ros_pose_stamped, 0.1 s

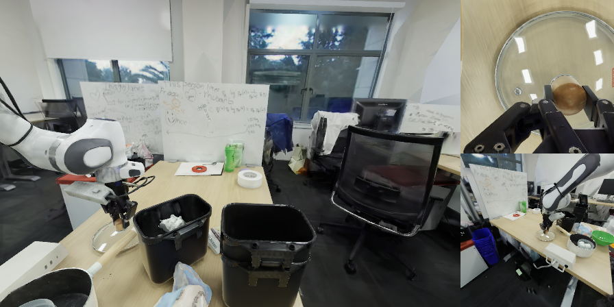R 688 55 50, 0 0 -100, 2 100 0, 36. Camera 301 -423 474, 91 26 -31, 29 -96 4
pose: {position: {x: 0.6882, y: 0.0553, z: 0.0502}, orientation: {x: -0.008, y: -1.000, z: -0.001, w: 0.000}}
gripper: {position: 0.0365}

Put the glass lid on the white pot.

pose: {position: {x: 0.6854, y: 0.0563, z: 0.0572}, orientation: {x: -0.009, y: -1.000, z: -0.001, w: 0.002}}
gripper: {position: 0.0000}
